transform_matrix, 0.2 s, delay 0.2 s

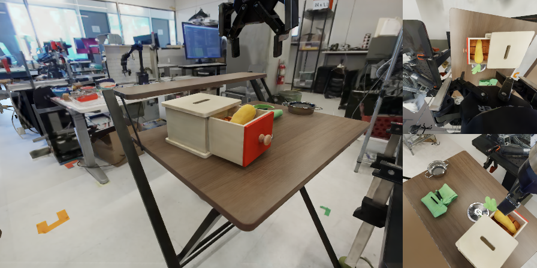R 593 182 214, 0 -16 -99, 100 7 -1, 89. Camera 352 557 229, 68 -62 -39, -68 -73 -3
matrix: -0.074 0.997 0.000 0.593 0.984 0.073 -0.161 0.182 -0.161 -0.012 -0.987 0.214; gripper: 0.089

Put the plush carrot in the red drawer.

matrix: -0.074 0.997 0.008 0.594 0.985 0.074 -0.156 0.183 -0.156 -0.003 -0.988 0.215
